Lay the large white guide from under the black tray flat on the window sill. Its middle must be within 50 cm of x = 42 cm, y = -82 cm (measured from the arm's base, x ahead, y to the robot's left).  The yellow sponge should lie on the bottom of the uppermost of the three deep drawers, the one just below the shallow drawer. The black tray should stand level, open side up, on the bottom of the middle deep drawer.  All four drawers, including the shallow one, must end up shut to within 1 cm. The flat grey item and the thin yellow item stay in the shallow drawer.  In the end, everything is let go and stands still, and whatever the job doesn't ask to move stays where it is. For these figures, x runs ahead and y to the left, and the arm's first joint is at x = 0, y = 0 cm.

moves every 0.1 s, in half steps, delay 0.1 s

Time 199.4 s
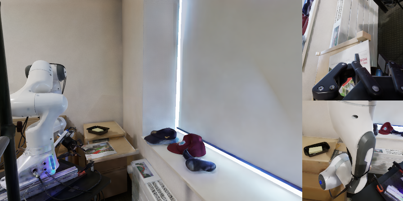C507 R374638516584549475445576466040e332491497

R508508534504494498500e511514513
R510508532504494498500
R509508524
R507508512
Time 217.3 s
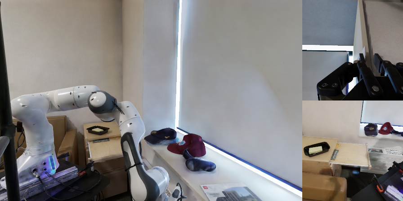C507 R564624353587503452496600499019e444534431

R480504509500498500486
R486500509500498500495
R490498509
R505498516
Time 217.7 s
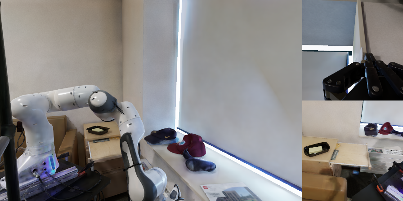C507 R562625354587503452496600499000e444534432

R519498523
R534498528
R546498530
R550504527
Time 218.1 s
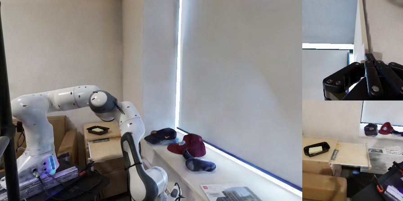C507 R565623356588502453497600499000e444535433

R551510523498504504500
R537514512498506506500
R524516503498506504500
R489508489498506506500
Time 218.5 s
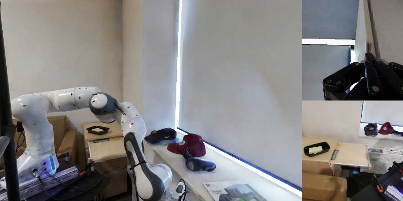C507 R570623361589501454498600498000e444537433

R463500484498506508500
R435484490499506514500
R414464497497504518500
R399434522497504524500e487368587
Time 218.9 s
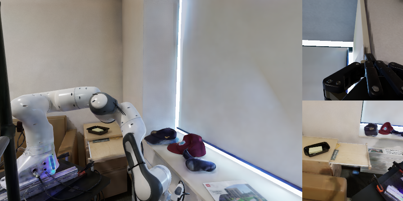C507 R566624358588504453494600497000e443533436

R390410544498504528500e475340599
R383400563498504532500
R376400571500504536500
R367402567502506538500
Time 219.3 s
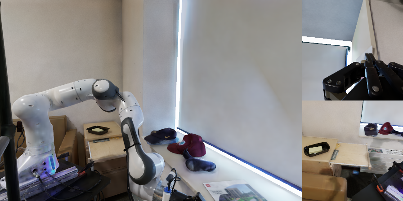C507 R557613362588510454484598492000e441520445

R365404561500506538500
R392432544502506528500
R422458530501504520500
R449484517501504514500
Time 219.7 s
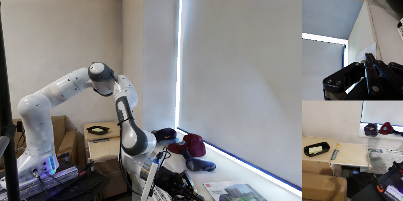C507 R544601370585522452471595492000e434501455

R466496508501502510500
R478500505498502508500
R484500507498500508500
R488496509500500506500
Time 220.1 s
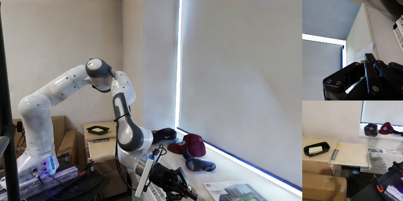C507 R540600370584524451468594492000e432497455

R492494508
R496494506
R498496504
hold
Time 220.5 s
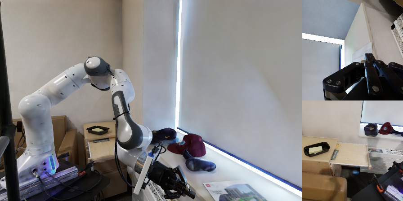C507 R539599371584526452466594493000e431495455

R500504498
R502506496
R502506494
R504504494
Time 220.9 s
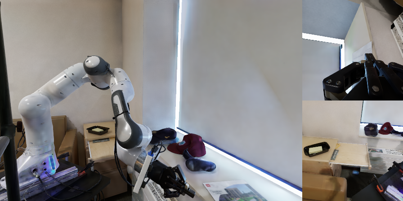C507 R538599372583526452466594493000e431494455

R504502494
R506502496
R506502500
R506502500
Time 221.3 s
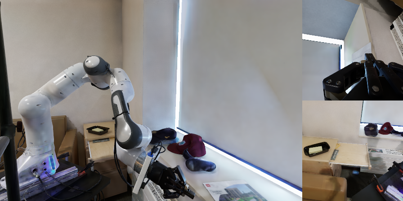C507 R538599371583527451466594493000e431494454

R506500502
R506500500
R506500500
R504502500
R504502498
R502504498
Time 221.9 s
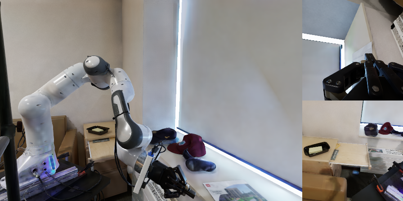C507 R539599371583526452466594493000e431494454

R502504498
hold
hold
hold
hold
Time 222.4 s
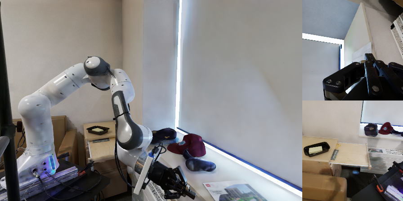C507 R539600371583526452466594493000e431494454

hold
hold
R457496548496516508540
R415494597491530517540
R374504643490538533540
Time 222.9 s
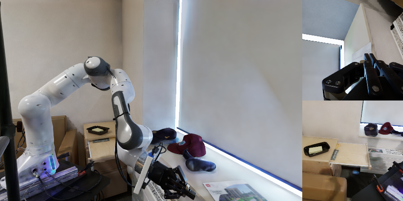C507 R538600372581526448465594493007e430494457

R347508677490536545540e392420608
R332514680497528556540e382404579
R323520662502524564540
R318522646508518570540
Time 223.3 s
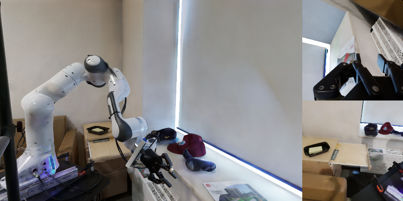C507 R521605398566537434447585495041e419489472

R320524642514512571540
R322526648520502573533e413380439
R322528656524496573524e422384420
R325526662530488572516
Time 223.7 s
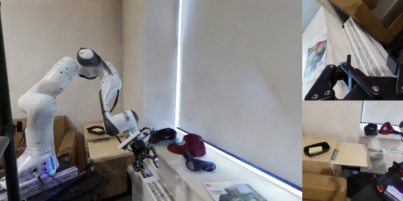C507 R500611420546558433423563501074e407478474

R329516660530484570508
R331510660532478568500
R334506657534474566500
R338500659535468562500
